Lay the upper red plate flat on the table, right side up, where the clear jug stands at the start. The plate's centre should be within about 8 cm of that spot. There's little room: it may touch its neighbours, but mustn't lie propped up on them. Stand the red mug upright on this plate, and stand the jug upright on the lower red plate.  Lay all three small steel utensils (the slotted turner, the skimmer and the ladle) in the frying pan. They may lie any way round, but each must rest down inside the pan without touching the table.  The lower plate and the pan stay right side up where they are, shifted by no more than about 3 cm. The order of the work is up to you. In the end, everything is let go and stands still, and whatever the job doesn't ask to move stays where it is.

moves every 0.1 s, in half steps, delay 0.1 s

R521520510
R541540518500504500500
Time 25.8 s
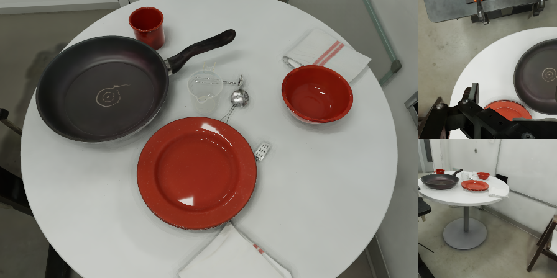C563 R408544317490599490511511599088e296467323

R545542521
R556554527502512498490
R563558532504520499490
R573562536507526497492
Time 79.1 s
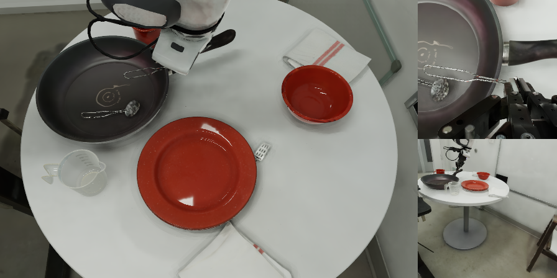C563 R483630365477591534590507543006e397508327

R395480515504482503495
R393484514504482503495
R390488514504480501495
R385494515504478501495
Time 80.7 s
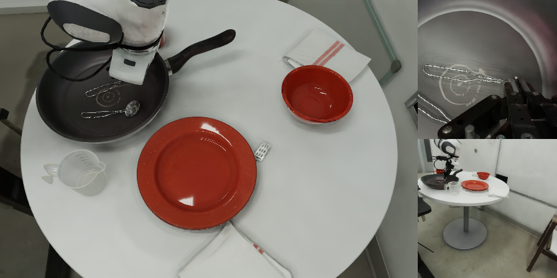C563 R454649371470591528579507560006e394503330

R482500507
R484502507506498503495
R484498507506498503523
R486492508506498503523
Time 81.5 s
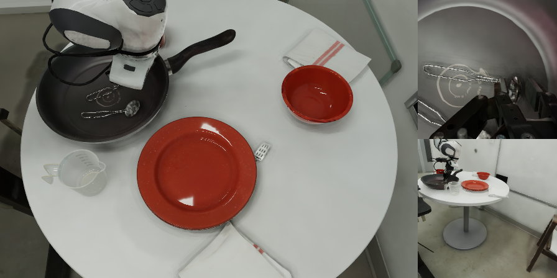C563 R453652370470591528579507560028e395505330

R486484508
R487484506
R487486502
R490486500
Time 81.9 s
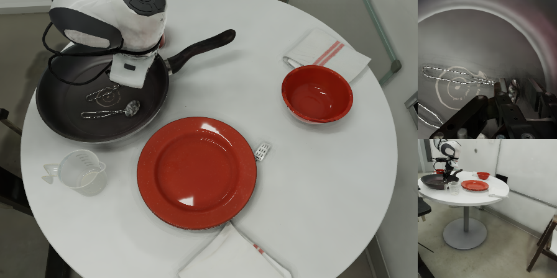C563 R453651372470591529579506561028e395504330

R490488498
R493490495
R495496495
R497498495
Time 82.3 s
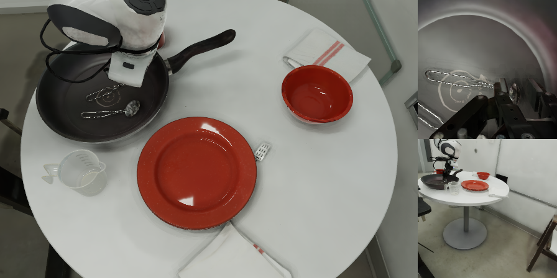C563 R452650372469590530579507561028e394503330

hold
hold
hold
hold
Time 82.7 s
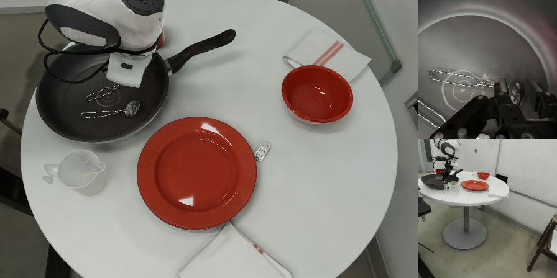C563 R452649371469590530579507561028e394502329

hold
R507468495500500498500
R512434490499498494500
R524400462499496486493
R530378437499492475493
R533404413499492473487
R531438400499492475492
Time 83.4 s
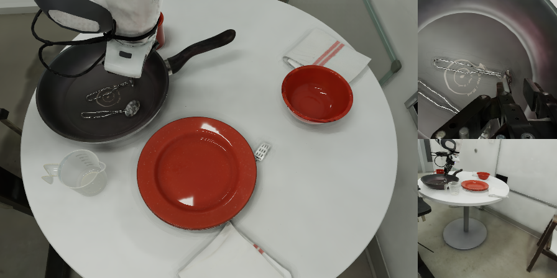C563 R457637367475592530578501563022e389496327

R531474398499492475494
R525498423497494481500
R530512428500494480495
R536516429500492478495
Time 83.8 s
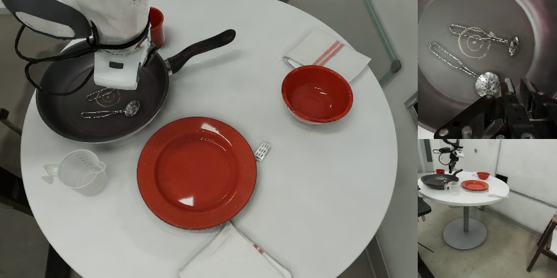C563 R461631353483594530575493565014e384489322

R543516421501492476495
R539514434502494480500
R541516432502494480494
R546518431502492478494
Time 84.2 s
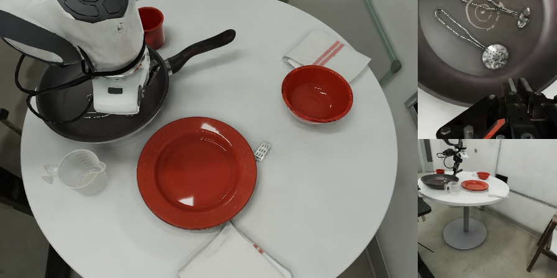C563 R465632342491595530572485568009e384489317

R551522426504492476495
R544524441504494480500
R546526438504494480500
R553526435504492478500
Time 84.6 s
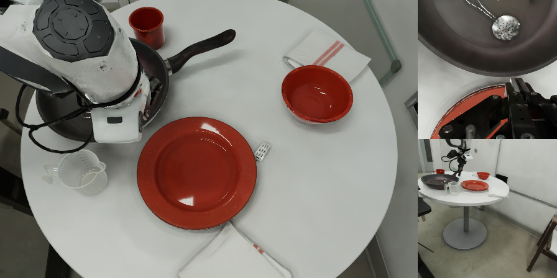C563 R470633329499595531567477571004e385490311

R562526428506490477490
R558524442506492479496
R563526437506492479497
R566528433506492477500
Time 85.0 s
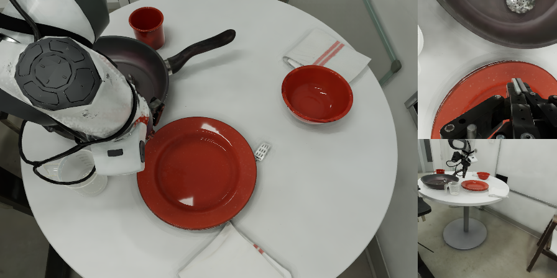C563 R473634320505594533562471573000e385492306

R571528426509490475500
R564526439508492479500
R565530435508492479500
R564532439508492479500
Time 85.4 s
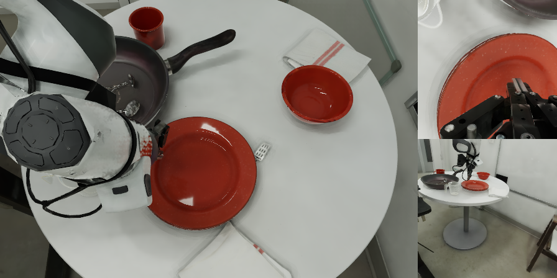C563 R479636309512592536555463575000e386496298

R564532443508492481500
R559530448507494483500
R553528457507496485500
R546532472507496487500
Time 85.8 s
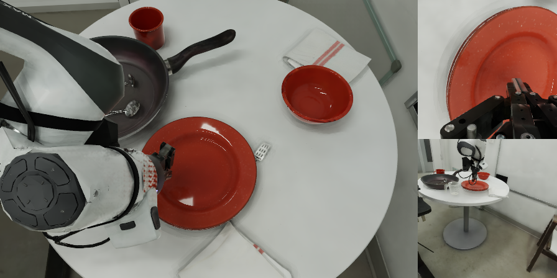C563 R483638300518590539549458576000e386501291

R540534483506496489500
R534534490506496491500
R532534492506498491500
R530532491506498491500
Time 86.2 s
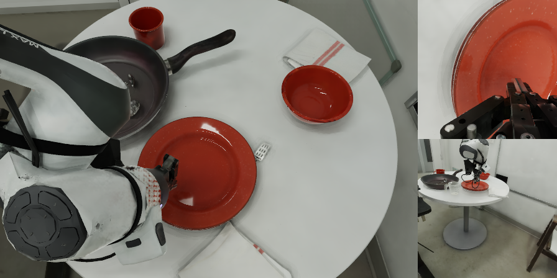C563 R486641297520589541545454576000e387505287

R530532489504498491500
R531532488504498491500
R529528489503500493500
R528522493503502494500
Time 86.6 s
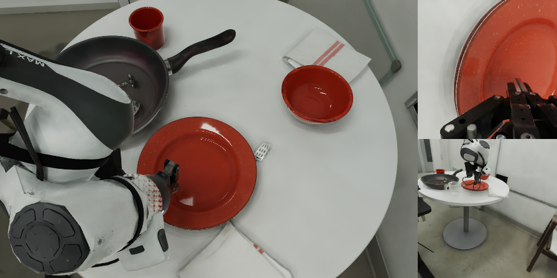C563 R486644296521588543542452577000e387508285

R527518495501502494500
R525514497
R525512497
R523512496
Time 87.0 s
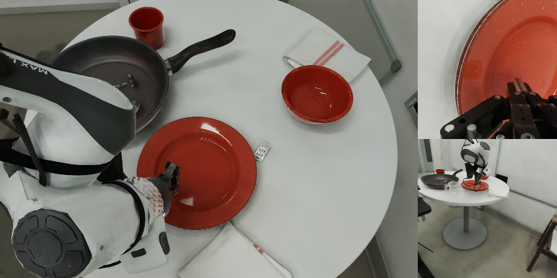C563 R487644296522587544542451577000e388509285

R521514496
R515512497
R509508498
R504502499
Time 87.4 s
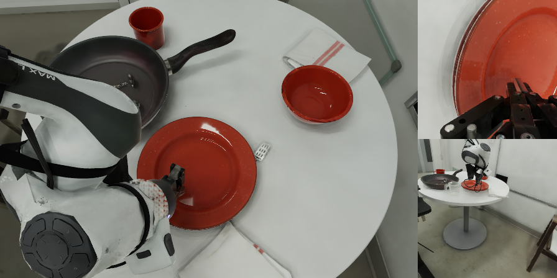C563 R489646295524587544542450576000e388511284

hold
R498496500
R498496500
R496496501
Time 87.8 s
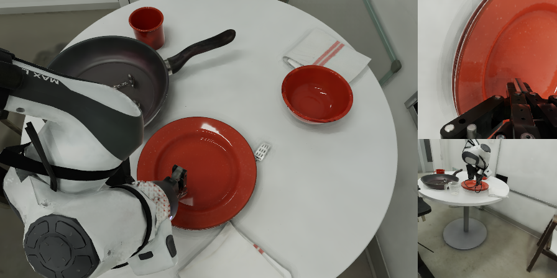C563 R490646295524587544542450576000e389513284

R496496501
R496496501
R496498499
R496498499
R496498499
R494508499
R494520499
R493528497
R493534495
R492534490
R494532487
R494524480
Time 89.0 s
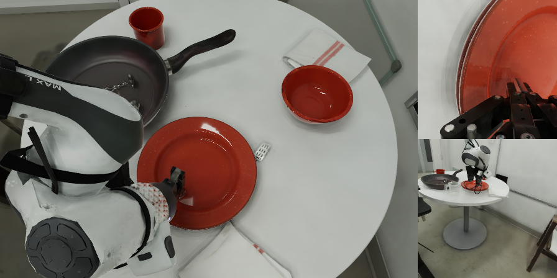C563 R489649295524587544542450576000e389514283

R494518478
R493514474
R493512474
R490512476
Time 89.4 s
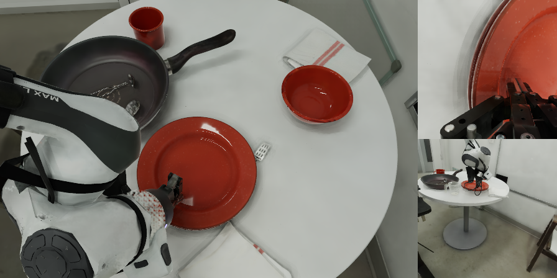C563 R488650292524587544542450576000e388514282

R488512477
R486512479
R484512479
R481512480
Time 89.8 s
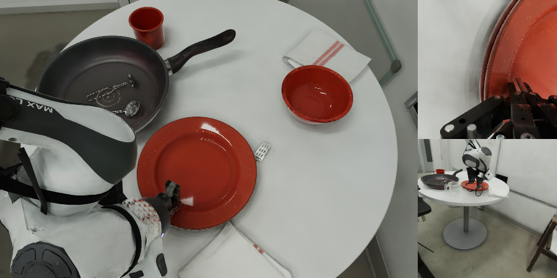C563 R487650289525587543542450576000e388514280

R479512480
R477512479
R476512477
R477512483
